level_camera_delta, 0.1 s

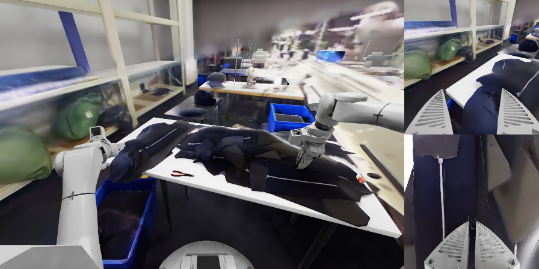R 459 513 597, 4 98 21, 16 -21 96, 12. L -449 444 653, -36 45 81, 92 2 40, 119. Base. Camera 582, 0 50 87, 100 0 0

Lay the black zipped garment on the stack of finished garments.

R500500501500500500488 L500500500500500500500 B500500500
